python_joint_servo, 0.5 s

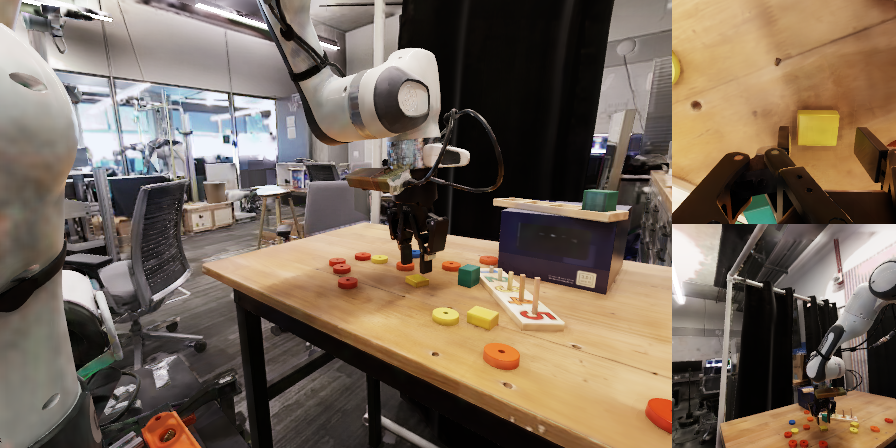R joints 18 10 -14 -132 1 144 20, 534 39 39, 3 -2 -100, 27 96 -1, 48. Camera 65 -305 231, 63 75 -20, 76 -65 -3
arm.servo_j([0.321, 0.177, -0.243, -2.296, 0.018, 2.506, 0.342])
arm.gripper.move(0.048)

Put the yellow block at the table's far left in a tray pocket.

arm.servo_j([0.317, 0.220, -0.239, -2.292, 0.033, 2.543, 0.331])
